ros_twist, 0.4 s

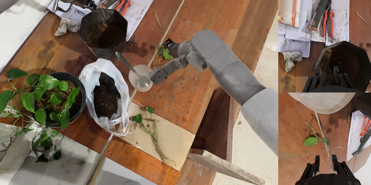R 605 78 114, 40 40 -83, 24 83 51, 27. L 599 377 221, 44 0 -90, 1 -100 0, 32. Camera 217 48 769, 28 10 -95, 36 -93 0

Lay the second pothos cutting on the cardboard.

right_twist: {linear: {x: 0.037, y: 0.043, z: -0.061}, angular: {x: -0.05, y: -0.08, z: 0.12}}
right_gripper: {position: 0.029}
left_twist: {linear: {x: 0.000, y: 0.000, z: 0.000}, angular: {x: 0.00, y: 0.00, z: 0.00}}
left_gripper: {position: 0.032}
